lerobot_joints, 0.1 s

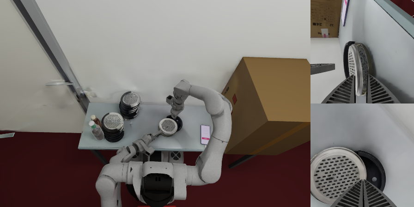R joints 45 -17 -143 -91 127 -58 6, 480 -131 83, 1 0 -100, 73 -69 1, 0. L joints 126 -1 -5 -140 77 -49 -36, 362 -19 40, 63 -66 -40, -28 28 -92, 23. Camera -152 25 1295, 53 0 -85, 4 -100 3
{"right_j1.pos": 44.8, "right_j2.pos": -16.6, "right_j3.pos": -143.4, "right_j4.pos": -91.3, "right_j5.pos": 127.5, "right_j6.pos": -57.7, "right_j7.pos": 5.6, "right_grip.pos": 0, "left_j1.pos": 126.3, "left_j2.pos": -0.8, "left_j3.pos": -4.6, "left_j4.pos": -140.1, "left_j5.pos": 77.3, "left_j6.pos": -49.0, "left_j7.pos": -36.3, "left_grip.pos": 19}

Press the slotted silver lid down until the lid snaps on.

{"right_j1.pos": 44.8, "right_j2.pos": -16.6, "right_j3.pos": -143.4, "right_j4.pos": -91.3, "right_j5.pos": 127.5, "right_j6.pos": -57.7, "right_j7.pos": 5.6, "right_grip.pos": 0, "left_j1.pos": 127.3, "left_j2.pos": -0.6, "left_j3.pos": -5.2, "left_j4.pos": -140.6, "left_j5.pos": 77.9, "left_j6.pos": -49.3, "left_j7.pos": -34.6, "left_grip.pos": 0}
